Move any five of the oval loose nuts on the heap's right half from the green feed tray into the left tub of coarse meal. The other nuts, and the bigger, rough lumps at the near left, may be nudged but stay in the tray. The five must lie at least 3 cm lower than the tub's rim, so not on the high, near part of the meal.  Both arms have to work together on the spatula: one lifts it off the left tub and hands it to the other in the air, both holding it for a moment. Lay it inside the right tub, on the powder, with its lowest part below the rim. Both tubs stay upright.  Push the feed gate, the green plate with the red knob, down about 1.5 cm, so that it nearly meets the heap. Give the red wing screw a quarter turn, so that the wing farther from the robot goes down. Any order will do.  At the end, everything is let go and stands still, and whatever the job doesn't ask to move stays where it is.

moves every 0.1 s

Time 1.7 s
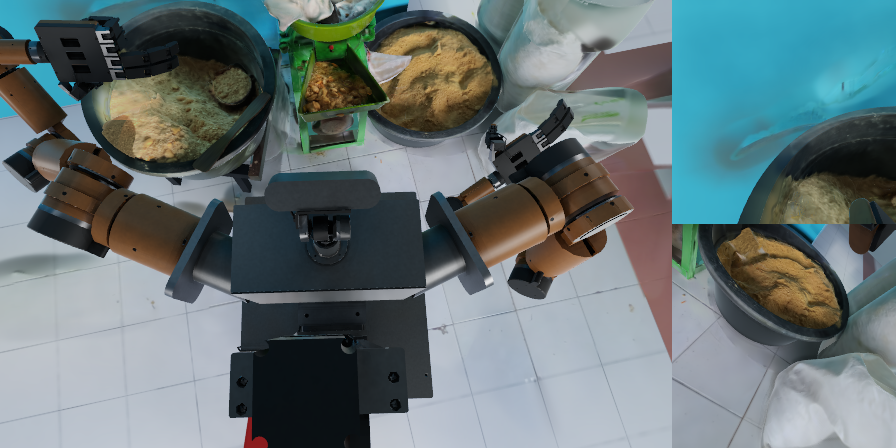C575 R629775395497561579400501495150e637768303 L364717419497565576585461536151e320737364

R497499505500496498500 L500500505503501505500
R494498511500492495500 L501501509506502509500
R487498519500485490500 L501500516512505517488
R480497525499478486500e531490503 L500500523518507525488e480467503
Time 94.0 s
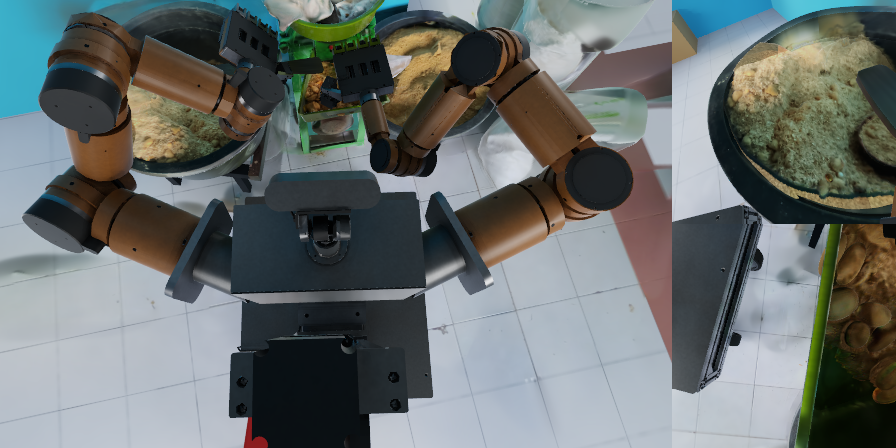C575 R500740409482598504458496409026e566665374 L439731415453588494456482588025e403636356

R489501496499511498500 L497499503
R491502496498508499500e486517495
R496500498499504500500e494513501
R499502499
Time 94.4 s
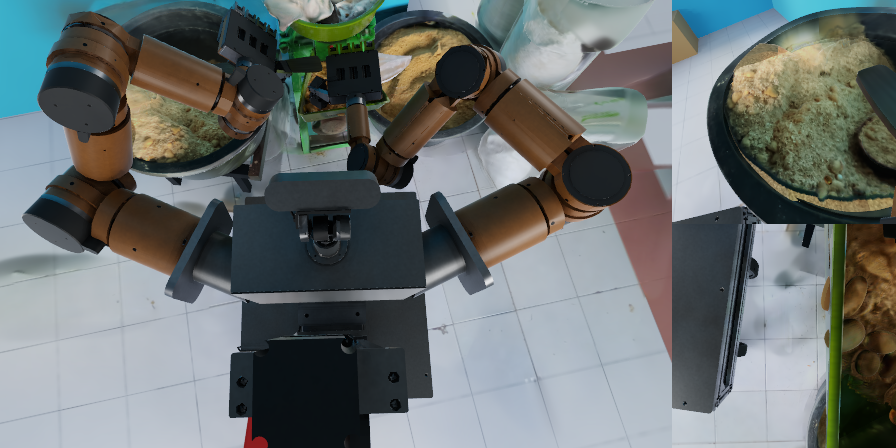C575 R496741408484599504447495416026e560671371 L438730416453588494455482588025e403636356

R500500500
hold
R500501500499501499500
R500502501
R499502500
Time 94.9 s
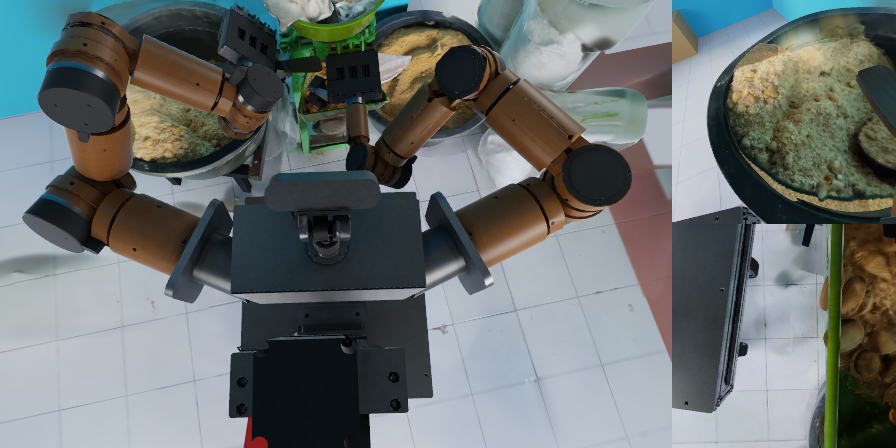C575 R497741408485599504446495416026e560671371 L438730416453588494455482588025e403636356

R500502500498500499500
R500502500e502508506
R500501501499501499500e501510506
R501504500
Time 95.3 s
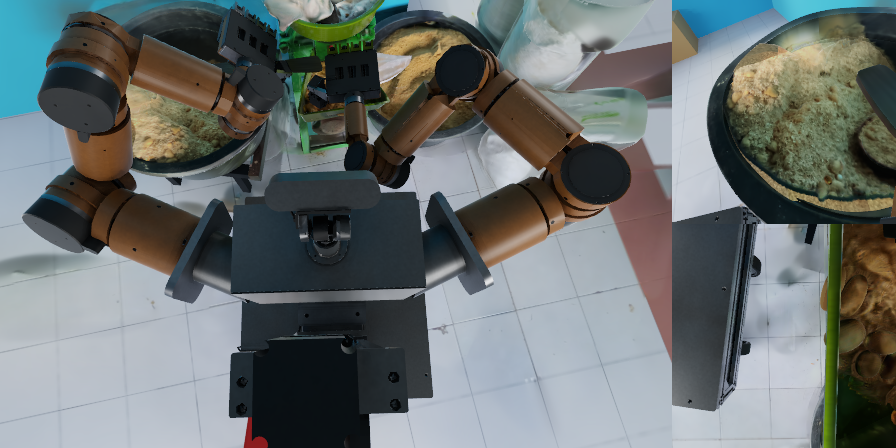C575 R496742408486599502446494416026e560673372 L438730416453588494455482588025e403636356

R500502500499501499500
hold
R500502500
R500503500499500499500
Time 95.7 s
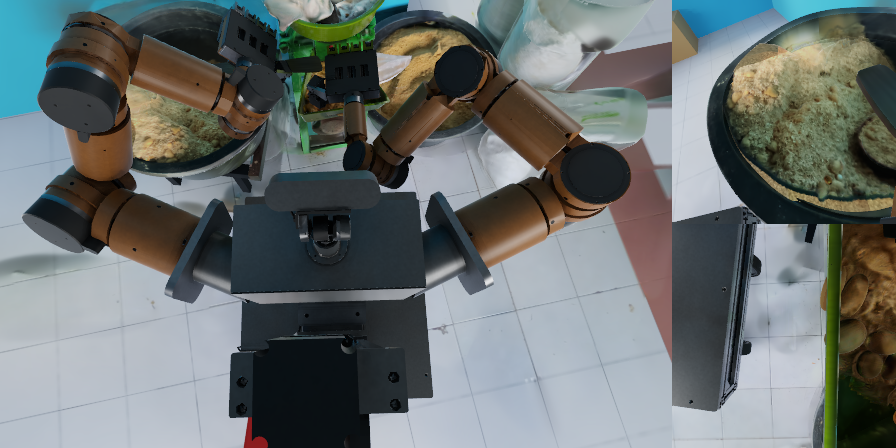C575 R496742408487599501445494417026e560674372 L438730416453588494455482588025e403636356

R500503500e501506504
R500500500
hold
hold
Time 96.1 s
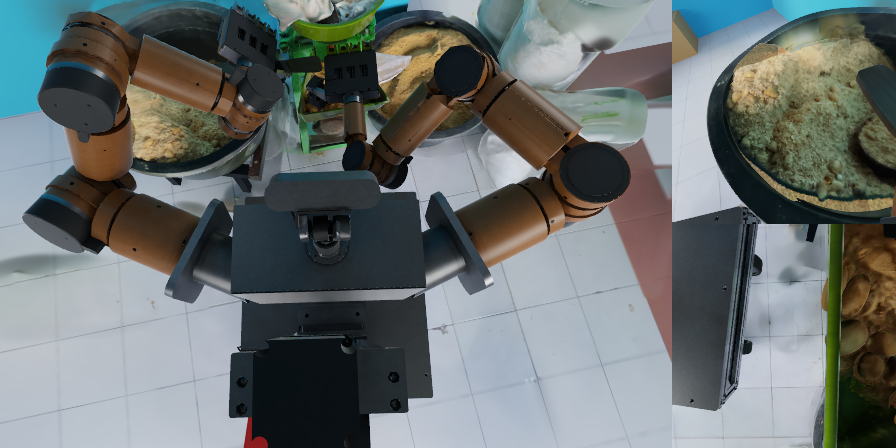C575 R496743408487599501445494417026e560675373 L438730416453588494455482588025e403636356

hold
R500501500500500500484
R500501500500500500484
R500502500500500500505
R500502500
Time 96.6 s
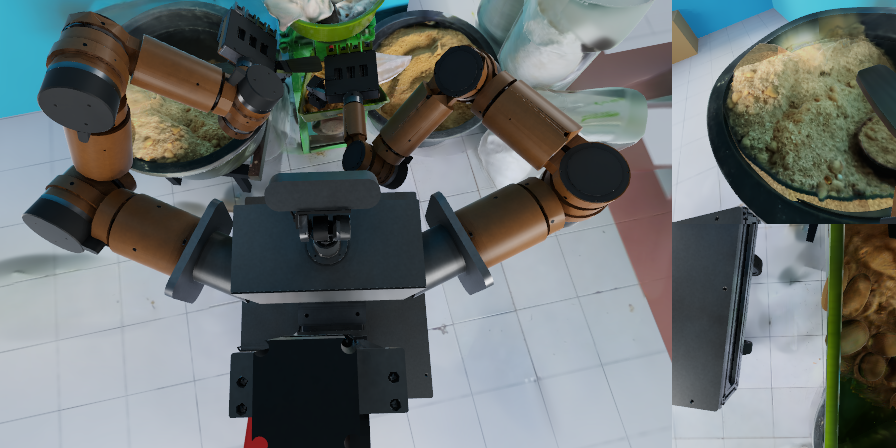C575 R496743408487599501445494417010e560675373 L438730416453588494455482588025e403636356

R500501500
R500501500
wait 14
R500499500
hold
R500498500
R500496500501500500500
R500494500
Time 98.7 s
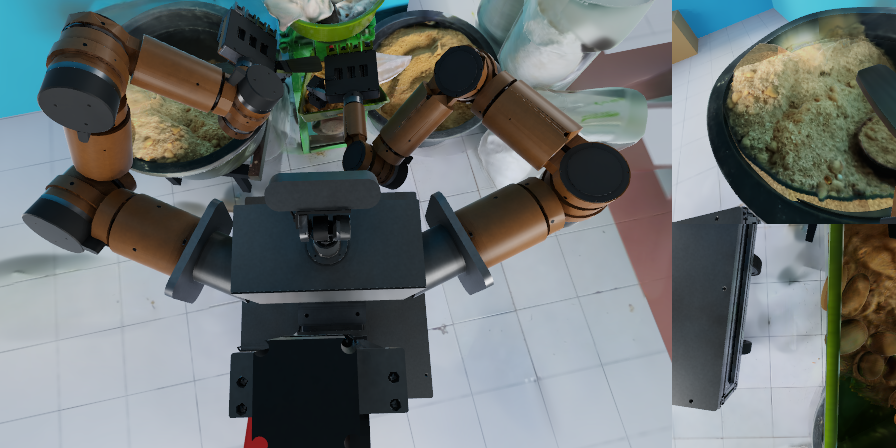C575 R496742408487599502445494416010e560675373 L438730416453588494455482588025e403636356

R500494499501500501500
R500496500
hold
hold
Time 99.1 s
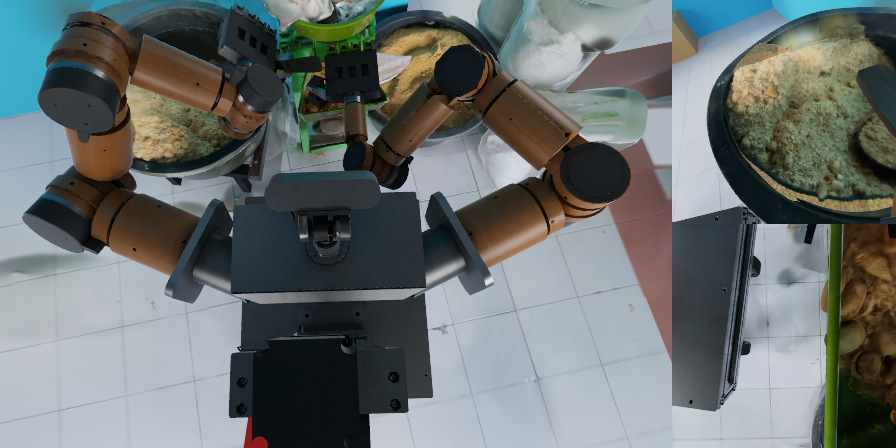C575 R496741408486599502445494416010e560674373 L438730416453588494455482588025e403636356

hold
R500497501503496503500 L501501500
R499495501505491507500
R500493502506486509500
R500490502507483511500
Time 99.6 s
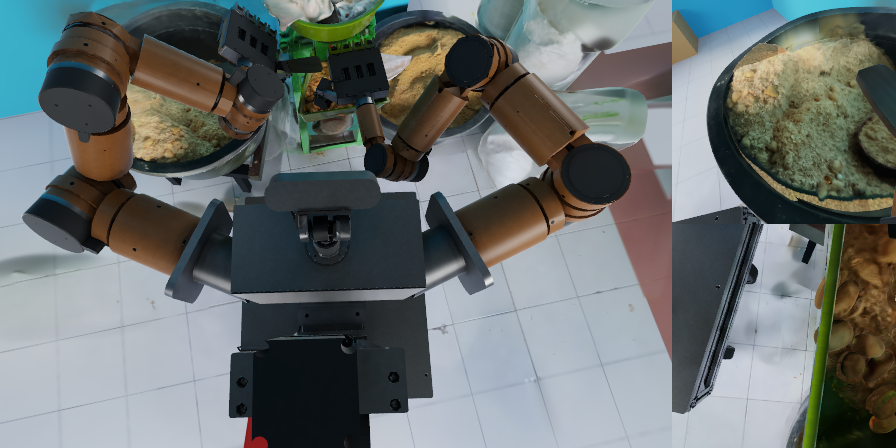C575 R495739408475597506458495409010e565673377 L438731416453588494455482588025e403636356

R500486499509482508500
R498483496512482505500
R494481493514489495500 L504501495
R491481491516496485500 L508501491500502501500
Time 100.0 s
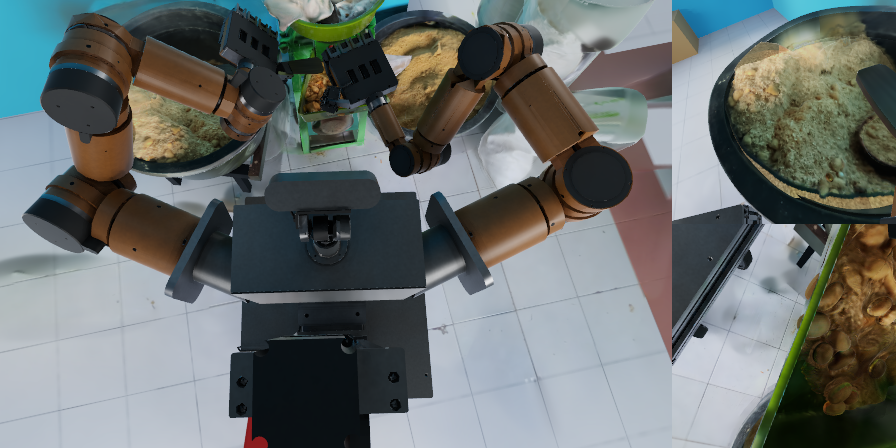C575 R493730406471594518482514403010e570667379 L439731415453588494456482588025e404637356

R488483490513498488500e485493485 L511501487500505501500
R491489493509501491500e488501490 L513501484500506500500
R495496496504501495500 L513501484500506500500
R498499498 L513501484500507500500
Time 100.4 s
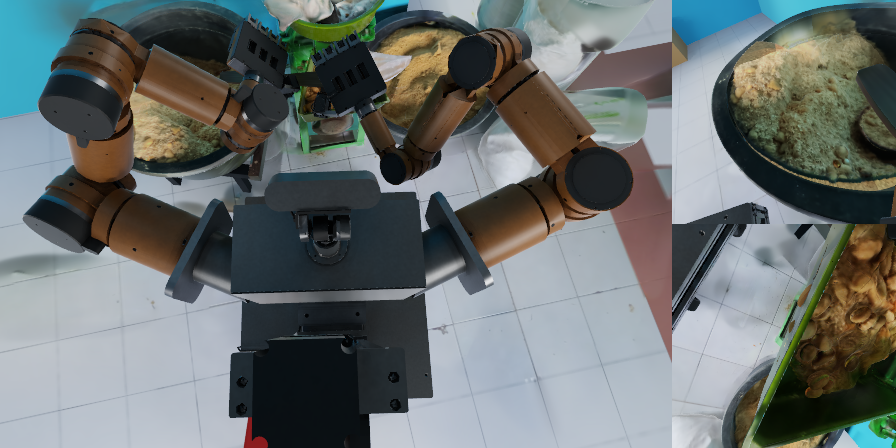C575 R490727403482594529485527405010e565666374 L445731408452588498464482592025e406636353

R500501501 L511500487500506500500
R500503501 L510500490500505500500e503495489
R500502500500500500519e502508506 L505501495e503495490
R500500499500500500519e503508507
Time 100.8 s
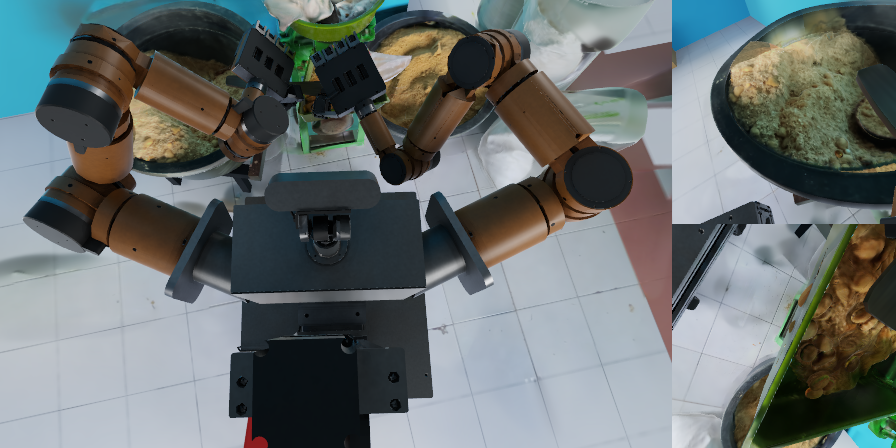C575 R490727403483594530485527405026e566668375 L448732405452588501470482594025e408635350

hold
R500500499
hold
hold
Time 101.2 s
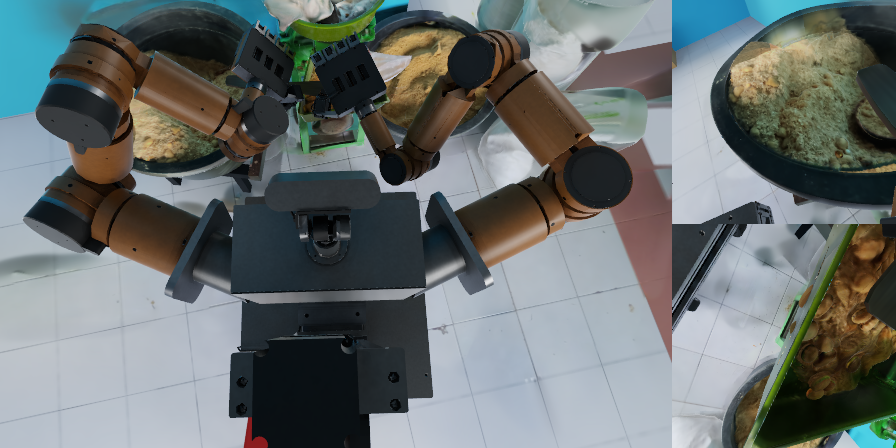C575 R490727403482594529485527405028e566668375 L448731405452588501470482594025e408634349

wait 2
L497499504499498500500
L493498508499496500500
L489498512500494499500
L487499515500493500500
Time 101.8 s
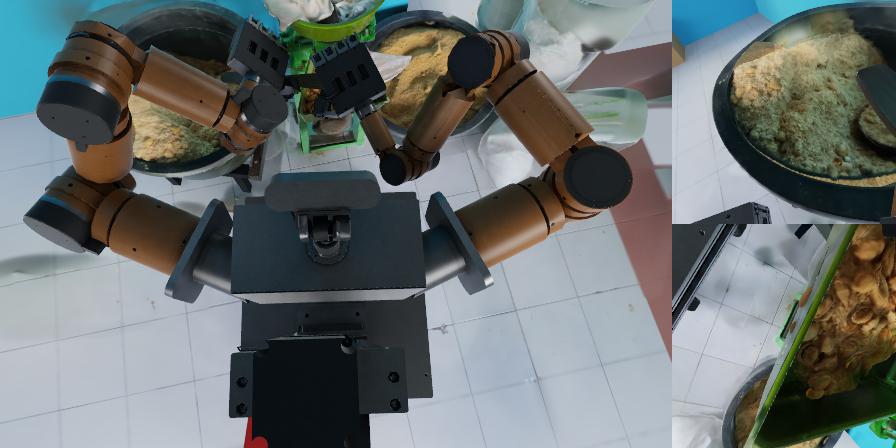C575 R490727403482594530485527405028e566668376 L445731409452588497463483591025e406635351

L486499516500494500500
Re503506505 L486499516501494499500
R502502503496499505500e510509513 L489500514500495500500
R505506505492499510500 L492500511500497500500
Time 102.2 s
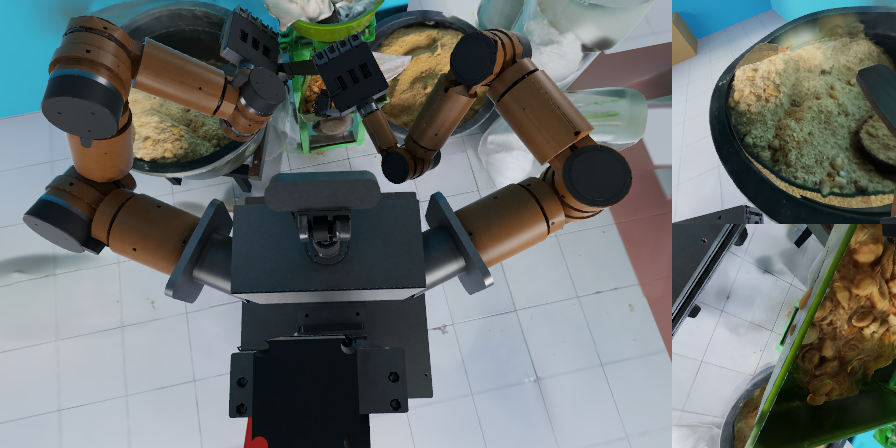C575 R490727403478594527485524404028e568670378 L439730415453588494456483588025e404635354

R509512509489501512500 L496500506
R510517512485503515500
R510520512486510507500
R509521510487516499500
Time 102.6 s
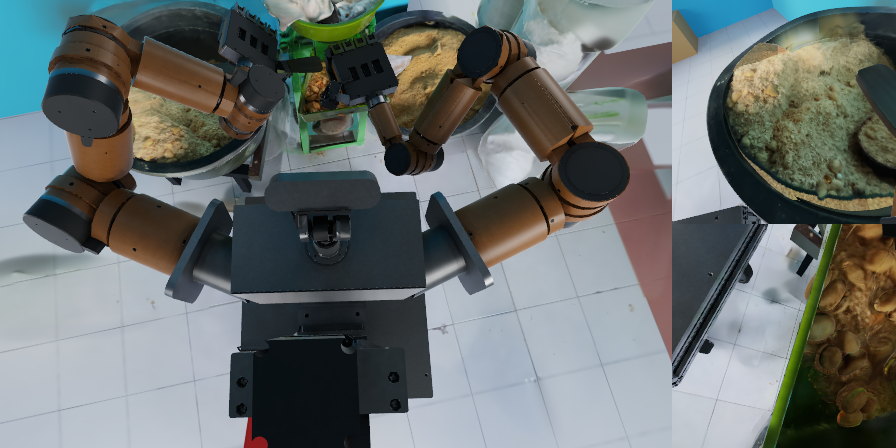C575 R495735409466593509471498404028e572677384 L438730416453588494455482588025e404636354

R504516503489517495500
R502513499490517489500
R499508497491513491500
R498505496493510494500
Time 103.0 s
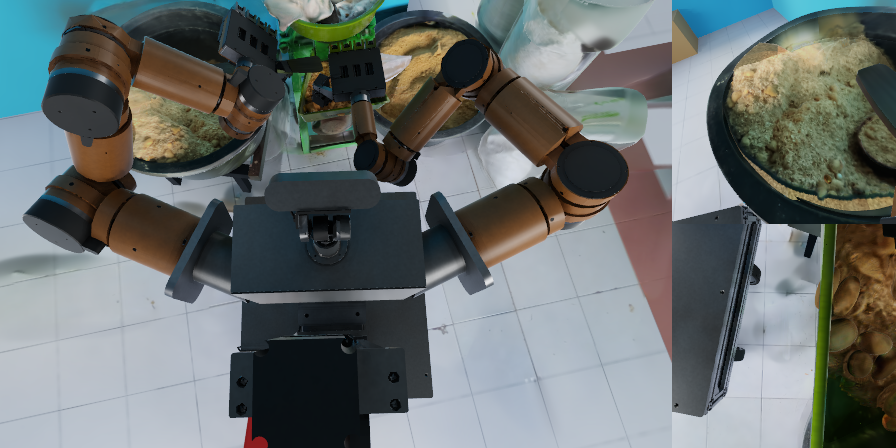C575 R496740409478598502451491413028e565680380 L438730416453588494455482588025e404636354

R500503498497505497500
Re498495497
Re499494498
hold
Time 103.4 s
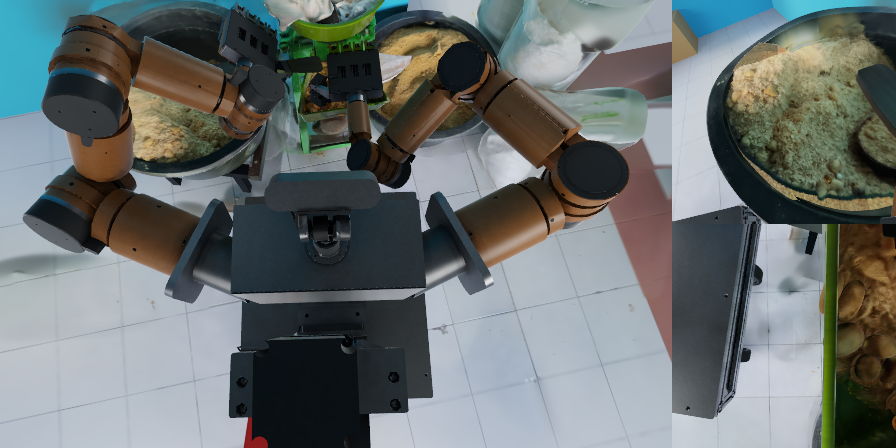C575 R496741408481598501447490416028e563678377 L438730416453588494455482588025e404636354

hold
hold
hold
hold
R500501500499500499500
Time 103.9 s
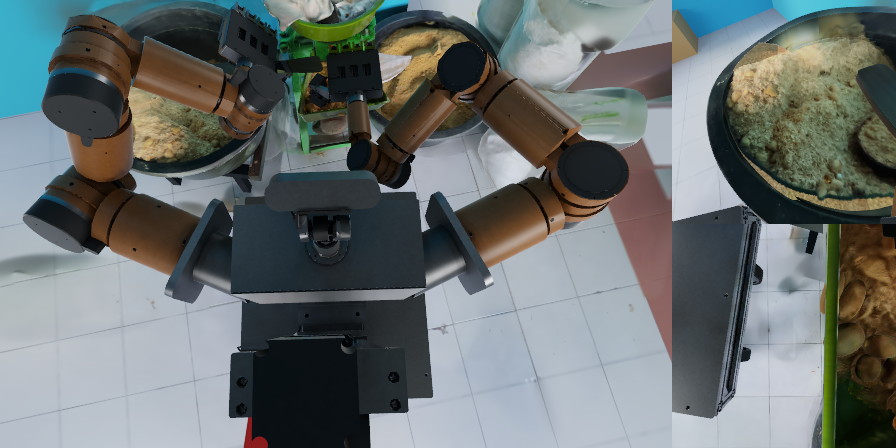C575 R496741408482598500447490416028e563679377 L438730416453588494455482588025e404636354

R500502500
R500501501499500498500
R501502501e498491496
R500502500498500499500e498491496
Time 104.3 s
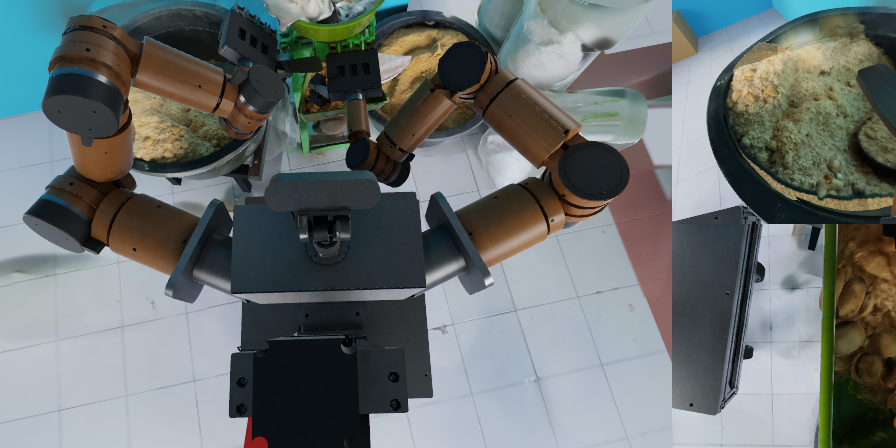C575 R496742409484599499447490416028e563677377 L438730416453588494455482588025e404636354

R500501500498500498500
R500502500499500498500
R500502500499500498488
R500502500499500499488
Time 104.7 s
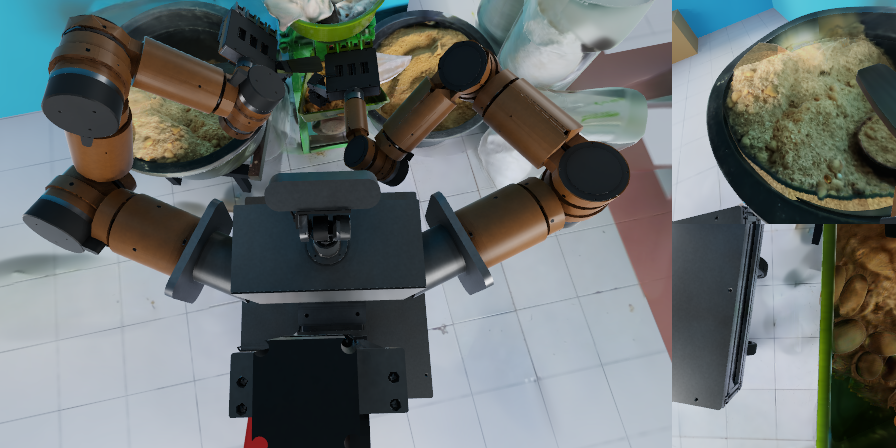C575 R496743409486599497446490416016e562676376 L438730416453588494455482588025e404636354

R500502499
R501501499
R501501500499500499500
R501501500e501493498
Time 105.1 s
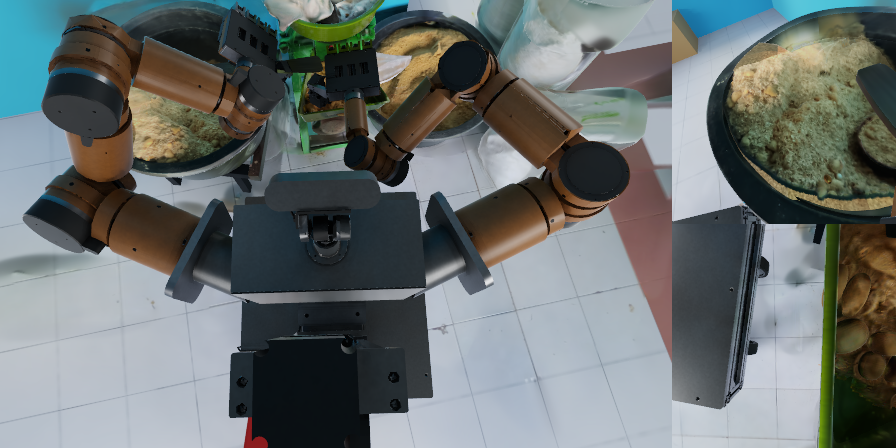C575 R496743408487599496446490416016e563676376 L438730416453588494455482588025e404636354

R502501500e502493499
R503500500499499500500
R502501500
R502501501
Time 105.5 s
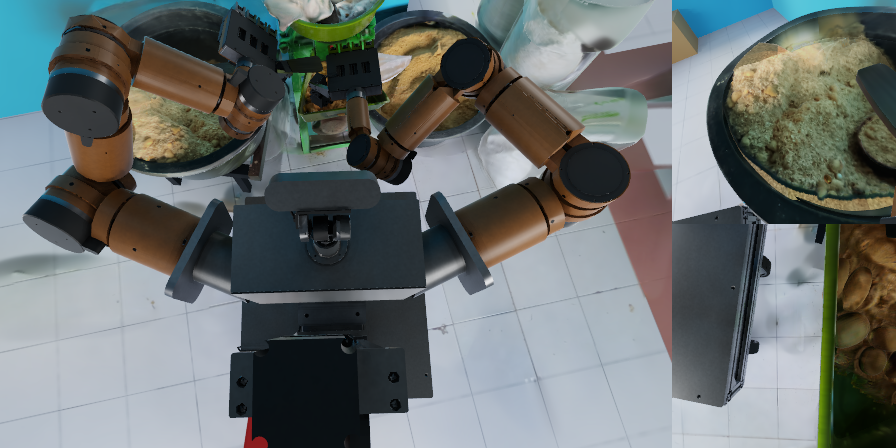C575 R497744408486599495447489416016e564674377 L438730416453588494455482588025e404636354

R502501500499499499500
R502501500
R502500501
R502500501499499500500
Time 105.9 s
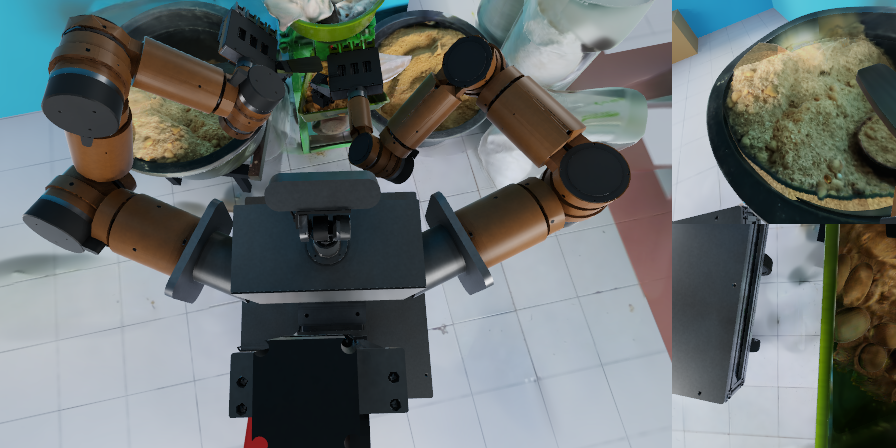C575 R498744409487599494448488415016e564674377 L438730416453588494455482588025e404636354

R502501500
R502501500
R502501500500499500500
R502500501
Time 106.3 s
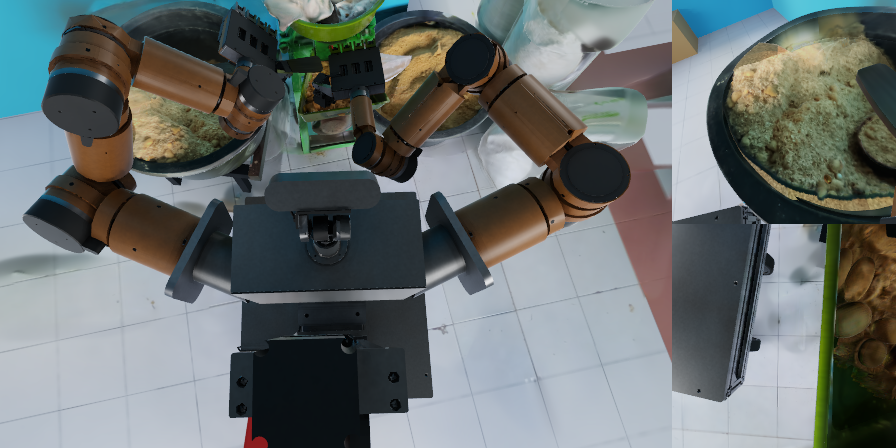C575 R499744409487599494449488415016e566674378 L438730416453588494455482588025e404636354

R503500501
R503501501499499500500
hold
R502501501500499499500e501495499
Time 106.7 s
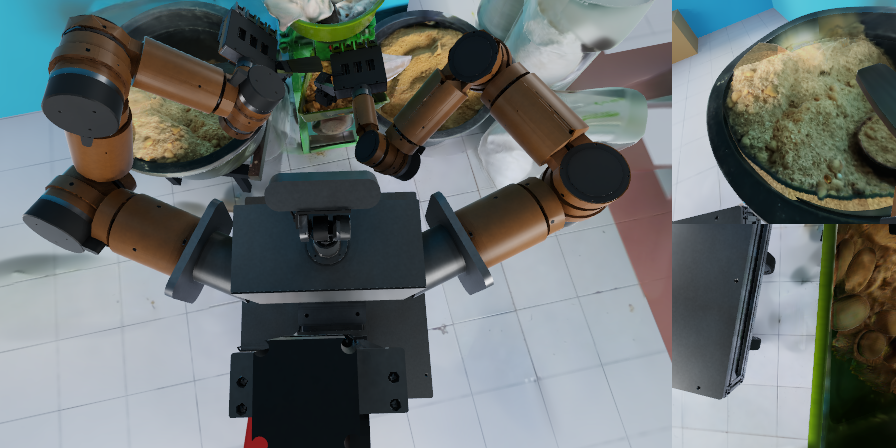C575 R500744409486599493450487415016e567673379 L438730416453588494455482588025e404636354

Re502495499
R502500501500498500500
R503501501
R503501502
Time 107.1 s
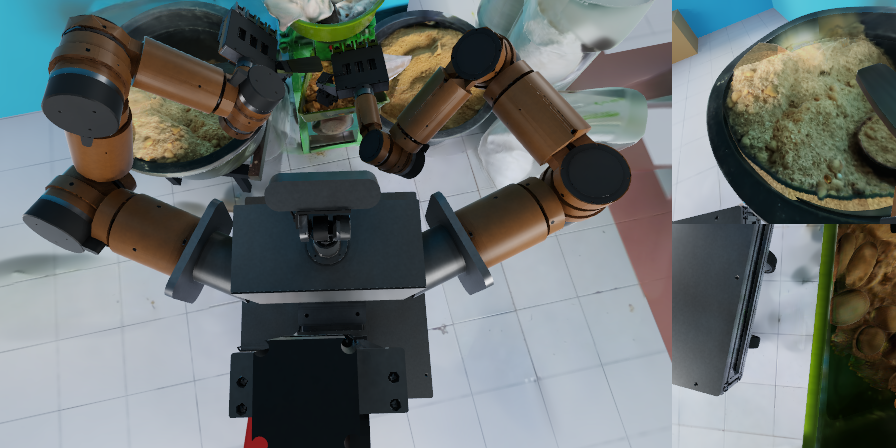C575 R500744409486599493452487413016e568672380 L438730416453588494455482588025e404636354

R500500500
R500500500
R500500500
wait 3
R501500499
R501499497499500501500
R500499497499501501514
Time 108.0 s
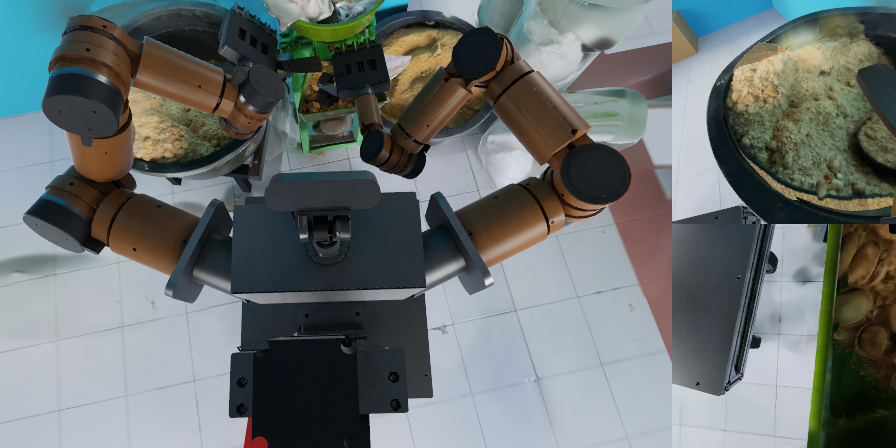C575 R500744409486599492452486413016e569671380 L438730416453588494455482588025e404636354

R500499498499502500514
R500499498
hold
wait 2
R499500501
